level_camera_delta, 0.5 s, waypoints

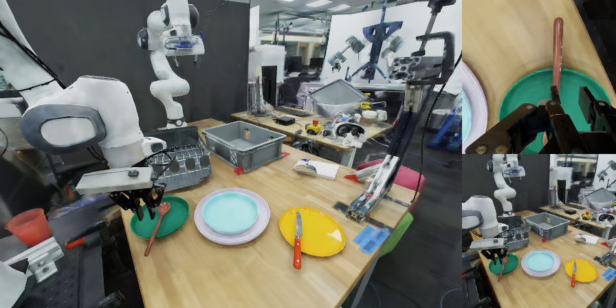R -246 352 383, 1 100 0, -100 1 -10, 27. Camera 447, -2 43 90, 100 5 0

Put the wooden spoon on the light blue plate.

R502564512500496501505
